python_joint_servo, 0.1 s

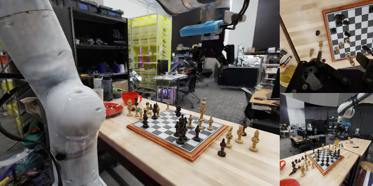R joints -7 -19 -10 -124 -1 110 -4, 457 -137 298, 8 1 -100, 21 98 3, 84. Camera -113 -379 365, 65 72 -23, 74 -67 -1
arm.servo_j([-0.121, -0.337, -0.169, -2.163, -0.012, 1.916, -0.073])
arm.gripper.move(0.084)

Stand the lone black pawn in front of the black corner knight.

arm.servo_j([-0.114, -0.332, -0.161, -2.172, -0.015, 1.925, -0.074])
arm.gripper.move(0.075)
